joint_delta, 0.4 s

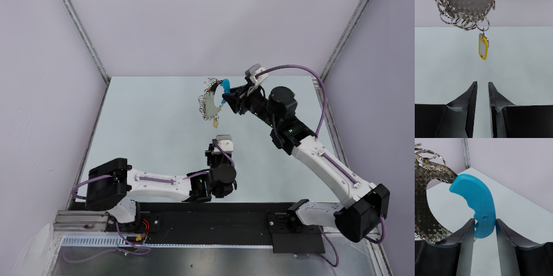R joints 32 70 65 5 -13 1, 331 -46 370, 71 71 0, 71 -71 0, 27. L joints -80 91 54 31 -84 -5, 224 -8 241, 100 6 0, 6 -100 -2, 14. Camera -192 11 952, 52 2 -85, 1 -100 -1

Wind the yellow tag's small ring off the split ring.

R500501499494500502473 L500500500500500500499
